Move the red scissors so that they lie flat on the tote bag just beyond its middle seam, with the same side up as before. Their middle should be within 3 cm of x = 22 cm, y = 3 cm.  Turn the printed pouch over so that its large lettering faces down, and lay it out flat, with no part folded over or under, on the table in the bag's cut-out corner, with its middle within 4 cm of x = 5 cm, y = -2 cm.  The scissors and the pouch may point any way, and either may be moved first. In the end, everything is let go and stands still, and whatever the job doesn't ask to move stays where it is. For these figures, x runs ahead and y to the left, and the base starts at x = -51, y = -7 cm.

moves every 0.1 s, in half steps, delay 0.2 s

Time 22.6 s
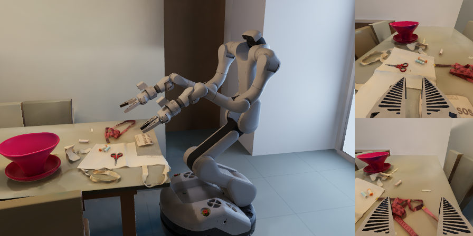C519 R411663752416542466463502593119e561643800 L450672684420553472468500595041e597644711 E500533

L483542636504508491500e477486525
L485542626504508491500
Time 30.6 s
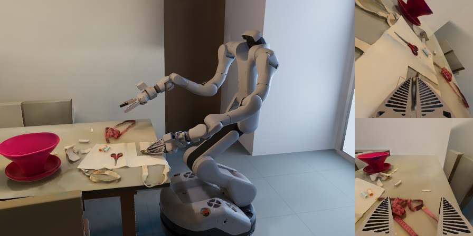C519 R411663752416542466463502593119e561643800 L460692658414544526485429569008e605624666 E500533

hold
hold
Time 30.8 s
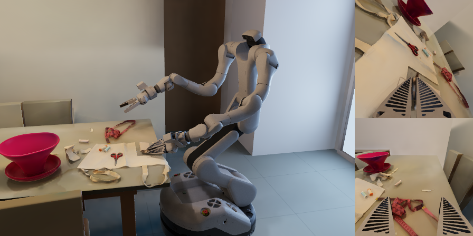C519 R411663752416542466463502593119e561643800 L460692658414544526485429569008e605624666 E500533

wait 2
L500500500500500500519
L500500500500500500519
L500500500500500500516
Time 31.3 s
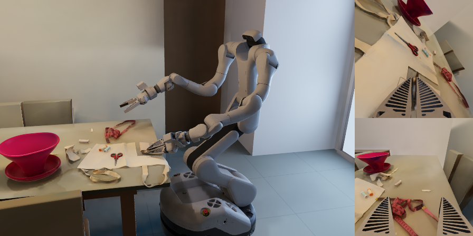C519 R411663752416542466463502593119e561643800 L460692658414544526485429569009e605624666 E500533

hold
hold
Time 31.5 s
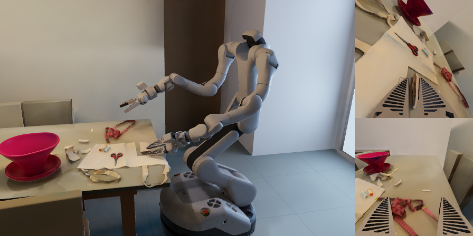C519 R411663752416542466463502593119e561643800 L460692658414544526485429569024e605624666 E500533

hold
hold
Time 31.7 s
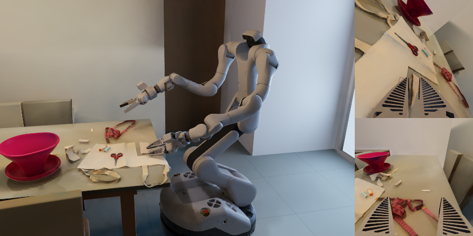C519 R411663752416542466463502593119e561643800 L460692658414544526485429569025e605624666 E500533

L506476485494500498500
L510450470491500496500
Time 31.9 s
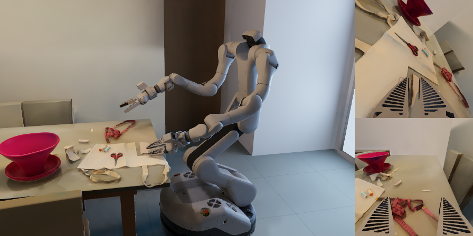C519 R411663752416542466463502593119e561643800 L460692658414544526485429569025e605624665 E500533

L522440463475500492500
L530446463460498488500
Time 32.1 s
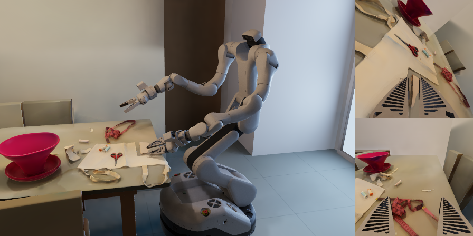C519 R411663752416542466463502593119e561643800 L460689656415545525484431571025e607623665 E500533

L536452470452498485500
L539460475451498482500
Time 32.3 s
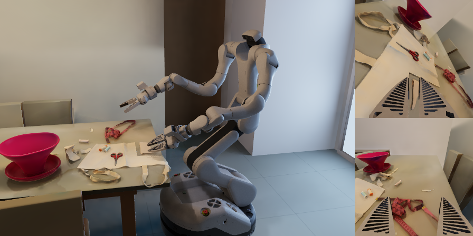C519 R411663752416542466463502593119e561643800 L462683651416551519481440578025e610623663 E500533

L538460477451498482500
L537460474450498484500
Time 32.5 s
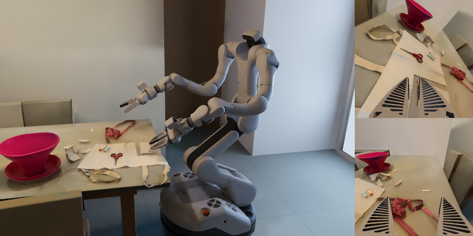C519 R411663752416542466463502593119e561643800 L466679648419558509477455586025e613625663 E500533

L536458471450498484500
L535460473451498482500e496484488
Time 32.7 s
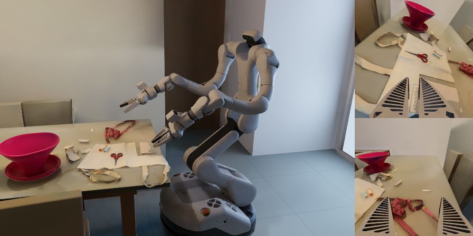C519 R411663752416542466463502593119e561643800 L470675645423563497474472592025e614625664 E500533

L519474484470500490500e498484488
L506484492490500498500
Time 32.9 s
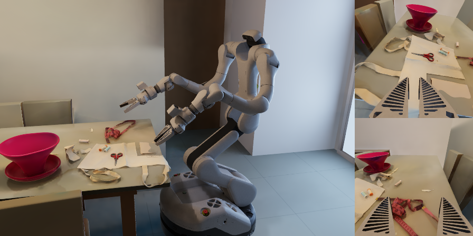C519 R411663752416542466463502593119e561643800 L473672642427567485472490595025e614625663 E500533

L504496495
hold
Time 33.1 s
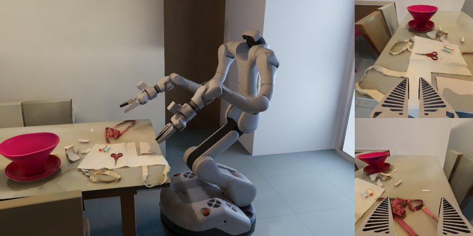C519 R411663752416542466463502593119e561643800 L475670640429567480472499596025e614624662 E500533

hold
hold
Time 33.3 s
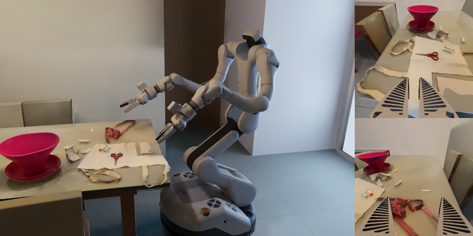C519 R411663752416542466463502593119e561643800 L475670640429567479472499596025e614624662 E500533

hold
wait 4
B506500500
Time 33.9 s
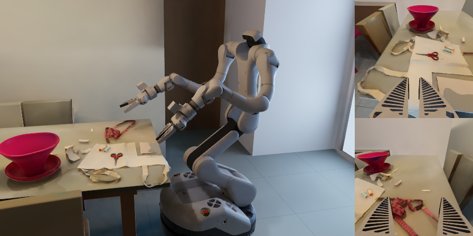C519 R411663752416542466463502593119e561643800 L475670640429567479471500596025e614624662 E500533

B511501500
B516502500
B519503500
B521504500
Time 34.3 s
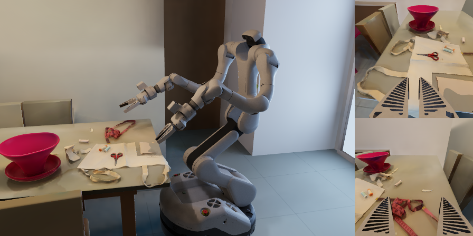C519 R410663751416542466463502593119e560643800 L474670639429567479471500596025e613624662 E500533

B521505500
B521506500
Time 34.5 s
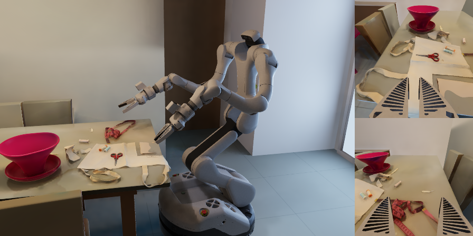C519 R408663751416542466463502593119e558643799 L472670639429567479471500596025e612624661 E500533

B521506500
B521507500
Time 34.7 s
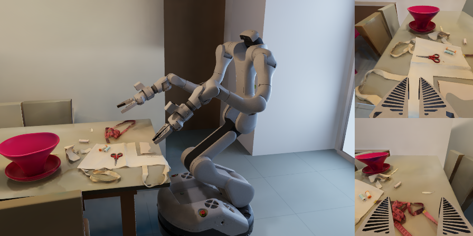C519 R406663749416542466463502593119e556643798 L470670637429567479471500596025e609624660 E500533

B521507500
B521507500
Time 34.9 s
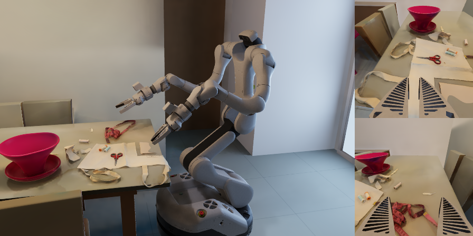C519 R405663748416542466463502593119e554643797 L469670636429567479471500596025e608624659 E500533

B521507500
B521507500
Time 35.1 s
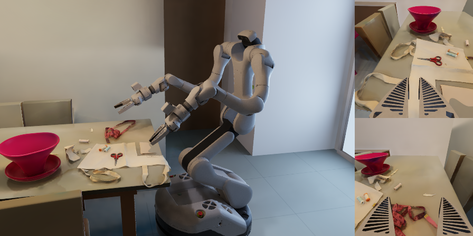C519 R402663747416542466463502593119e552643795 L466670635429567479471500596025e605624657 E500533

B521507500
B521507500
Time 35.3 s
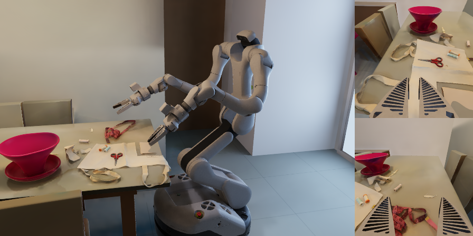C519 R400663745416542466463502593119e550643793 L464670633429567479471500596025e603624656 E500533

B521507500
B521507500
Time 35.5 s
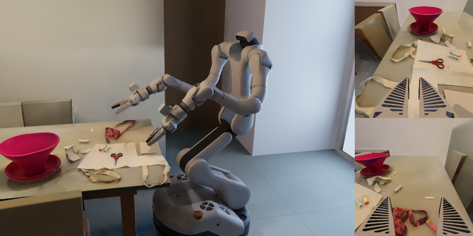C519 R398663744416542466463502593119e548643792 L462670632429567479471500596025e601624654 E500533

B520507500
B520507500
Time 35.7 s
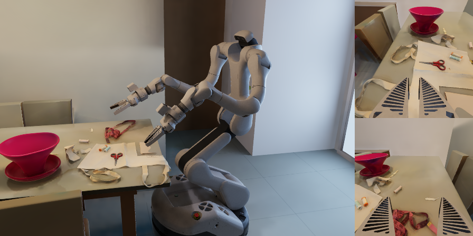C519 R396663742416542466463502593119e546643791 L460670630429567479471500596025e599624653 E500533

B520507500
B521506500
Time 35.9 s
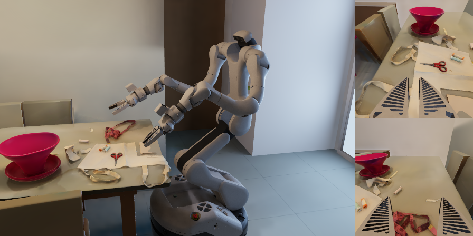C519 R394663741416542466463502593119e544643789 L458670629429567479471500596025e598624651 E500533

B521506500
B521506500
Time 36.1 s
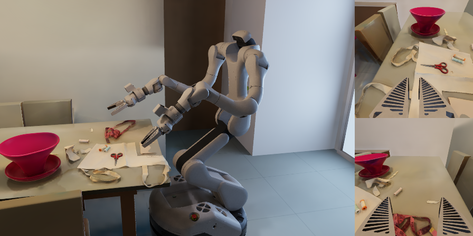C519 R392663739416542466463502593119e542643788 L456670627429567479471500596025e596624650 E500533

B521507500
B521507500
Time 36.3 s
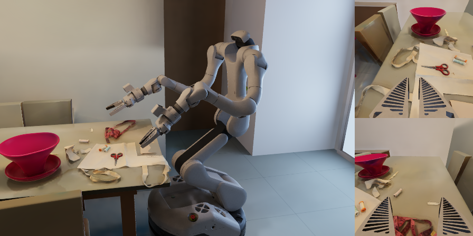C519 R390663738416542466463502593119e540643786 L454670626429567479471500596025e594624649 E500533

B521507500
B521507500
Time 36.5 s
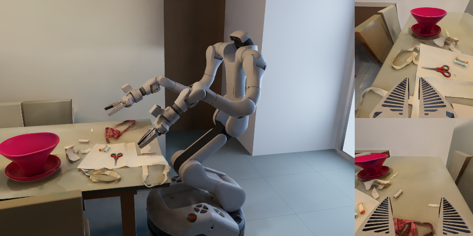C519 R388663737416542466463502593119e538643785 L452670625429567479471500596025e592624647 E500533

B521507500
B521507500
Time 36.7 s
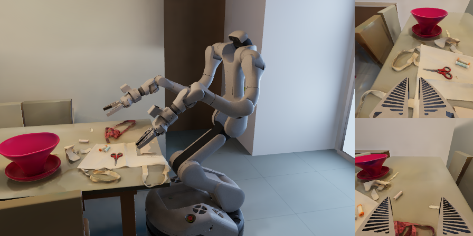C519 R386663735416542466463502593119e536643784 L450670623429567479471500596025e590624646 E500533

B521507500
B521507500
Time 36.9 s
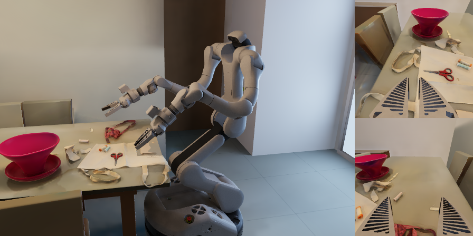C519 R384663734416542466463502593119e534643782 L448670622429567479471500596025e588624644 E500533

B521507500
B521507500
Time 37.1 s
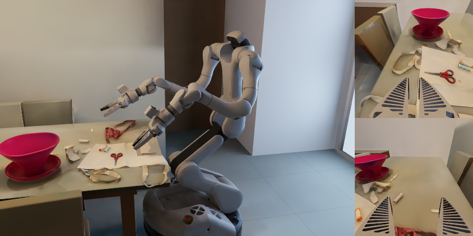C519 R382663732416542466463502593119e532643781 L446670620429567479471500596025e586624643 E500533

B521507500
B521507500
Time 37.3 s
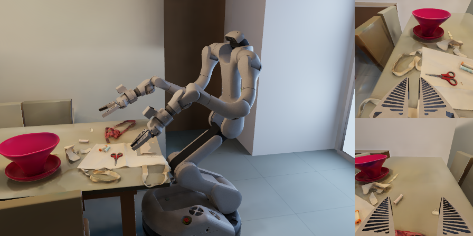C519 R380663731416542466463502593119e530643779 L444670619429567479471500596025e584624641 E500533

B521507500
B521507500
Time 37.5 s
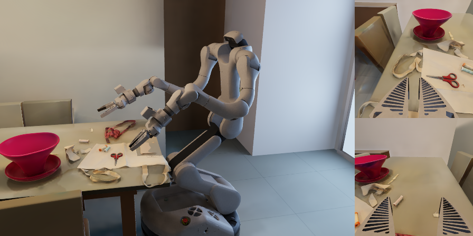C519 R378663729416542466463502593119e528643778 L442670617429567479471500596025e582624640 E500533

B521507500
B521507500
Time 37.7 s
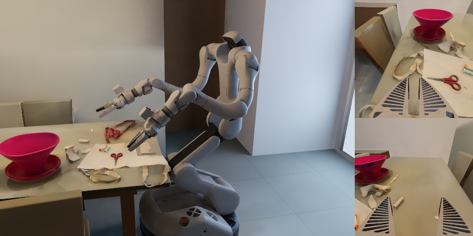C519 R376663728416542466463502593119e526643776 L440670616429567479471500596025e580624639 E500533

B521507500
B521507500
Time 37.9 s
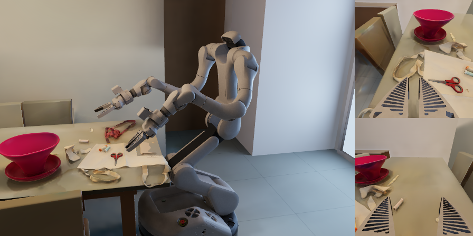C519 R374663727416542466463502593119e524643775 L439670615429567479471500596025e578624637 E500533

B521506500
B521506500
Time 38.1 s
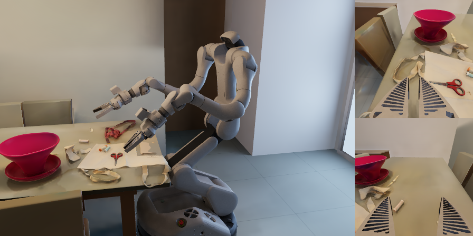C519 R372663725416542466463502593119e522643773 L437670613429567479471500596025e576624636 E500533

B520506500
B520507500
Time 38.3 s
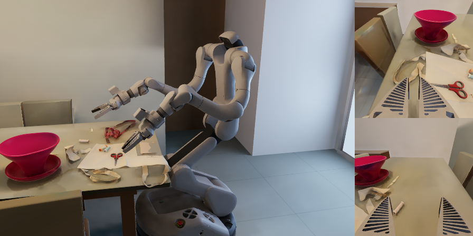C519 R370663724416542466463502593119e520643772 L434670612429567479471500596025e574624634 E500533

B520507500
B521507500
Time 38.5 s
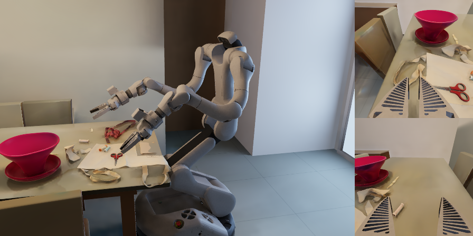C519 R368663722416542466463502593119e518643771 L432670610429567479471500596025e572624633 E500533

B521507500
B521507500
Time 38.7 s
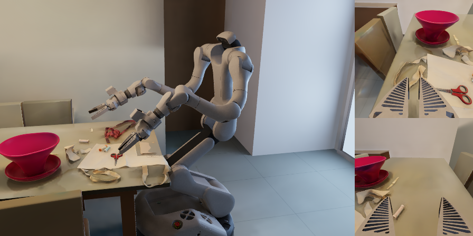C519 R366663721416542466463502593119e516643769 L431670609429567479471500596025e570624632 E500533

B521507500
B521507500
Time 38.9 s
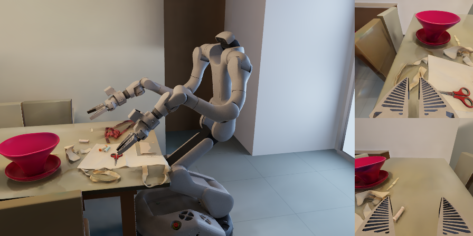C519 R364663720416542466463502593119e514643768 L429670608429567479471500596025e568624630 E500533

B521507500
B521507500
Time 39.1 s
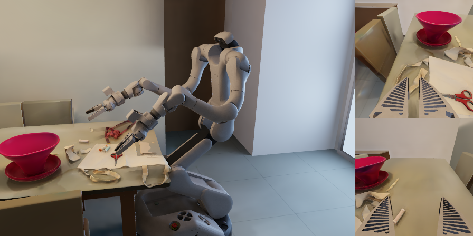C519 R362663718416542466463502593119e512643766 L427670606429567479471500596025e566624629 E500533

B516506500
B511504500
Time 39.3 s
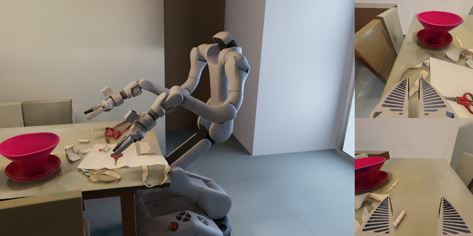C519 R361663717416542466463502593119e510643765 L425670605429567479471500596025e564624627 E500533

B507503500
hold
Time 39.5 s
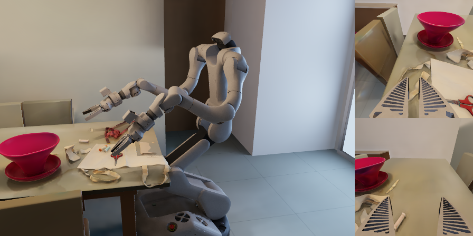C519 R359663715416542466463502593119e509643764 L423670603429567479471500596025e562624626 E500533

hold
hold
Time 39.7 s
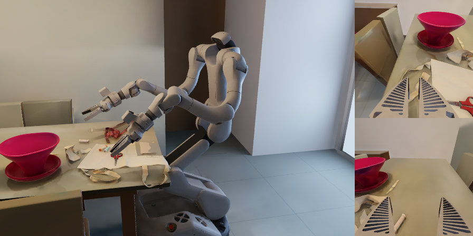C519 R358663715416542466463502593119e508643763 L422670603429567479471500596025e561624625 E500533

hold
hold
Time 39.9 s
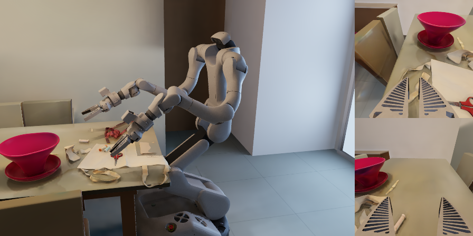C519 R358663715416542466463502593119e508643763 L422670603429567479471500596025e561624625 E500533

R529512466506478496460
R558522433511456489460
R570528425514448486460
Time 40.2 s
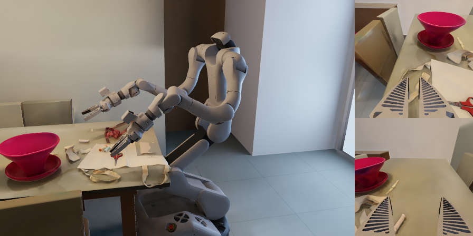C519 R359663713417543463460502592110e507644764 L422670603429567479471500596025e561624625 E500533

R565524432515448489476
R565526432515448489484
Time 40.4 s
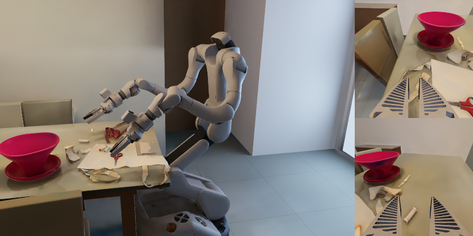C519 R366666705427548452445501584071e504644769 L422670603429567479471500596025e561624625 E500533

R563526435515450489500
R563526435516450492500
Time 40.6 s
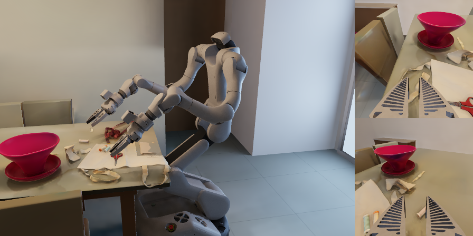C519 R373668697439553441430500572051e499642775 L422670603429567479471500596025e561624625 E500533

R562524434516448493500
R562522434516448493500
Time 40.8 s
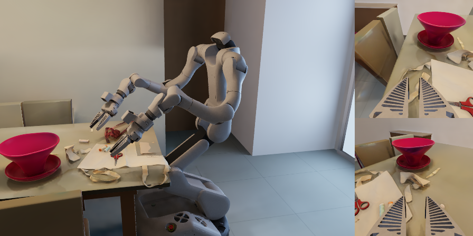C519 R381672689453559434418500557050e493639779 L422670603429567479471500596025e561624625 E500533

R562522434517450496500
R563522435516450498500
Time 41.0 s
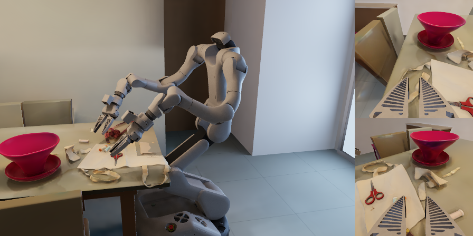C519 R390676681469564430409500540050e487635780 L422670603429567479471500596025e561624625 E500533

R563524435517448501500
R565522432517448501500
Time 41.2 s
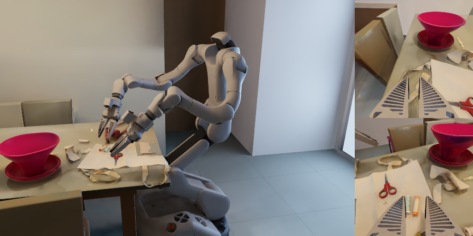C519 R398680674484569429403500523050e481630778 L422670603429567479471500596025e561624625 E500533

R570520425515448500500
R538504451508468501500
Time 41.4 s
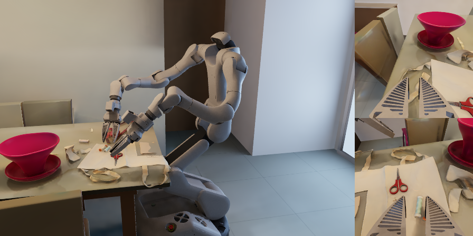C519 R405684668497574432400500504050e478624772 L422670603429567479471500596025e561624625 E500533

R507488477501490503500
R497494497
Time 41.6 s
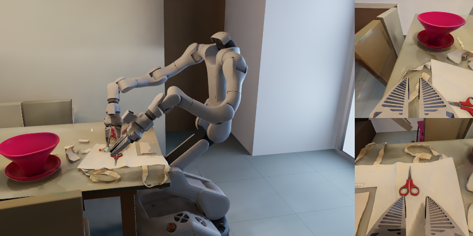C519 R412687662508577436401501488050e475618764 L422670603429567479471500596025e561624625 E500533

hold
R498504504
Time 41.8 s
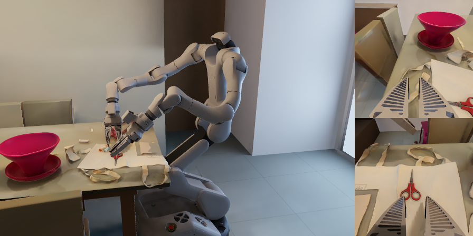C519 R412685660509577436401500486050e475616762 L422670603429567479471500596025e561624625 E500533

R497504503
R497502503
